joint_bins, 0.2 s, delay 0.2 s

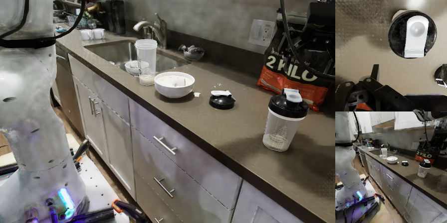R joints -25 13 -5 -97 9 113 -66, 575 -291 219, 11 8 -99, -55 84 1, 88. Camera -30 -484 416, 55 66 -51, 78 -63 2

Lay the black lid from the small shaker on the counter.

128 128 128 123 129 133 129 255
